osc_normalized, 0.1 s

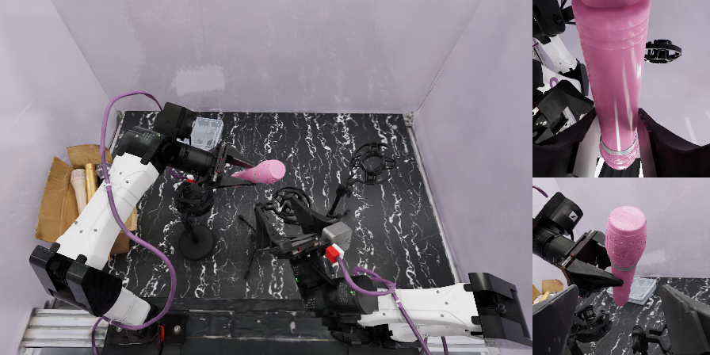R 177 -22 375, 86 32 39, 44 -86 -27, 77. L 269 35 340, -2 -87 -50, 92 -21 32, 33. Camera -82 4 899, 53 0 -85, 1 -100 1

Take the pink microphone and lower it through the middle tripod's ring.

[0.063, 0.015, 0.017, -0.002, 0.015, 0.011, -0.81, 0.000, 0.000, 0.000, 0.000, 0.000, 0.000, 1.00]
